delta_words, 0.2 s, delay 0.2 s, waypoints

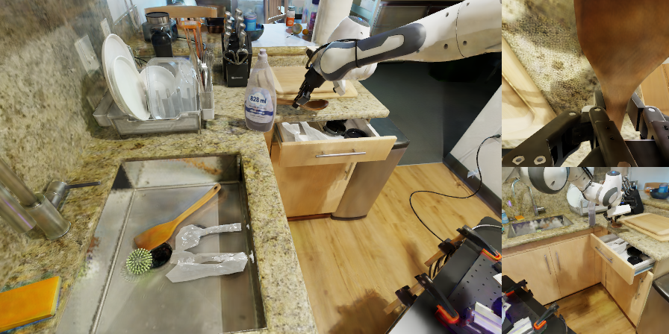R 192 474 883, -36 90 25, -23 17 -96, 28. Camera 680, 2 68 73, 100 -2 0

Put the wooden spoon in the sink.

R right 4 up 7 near 10 cw 1 close 28
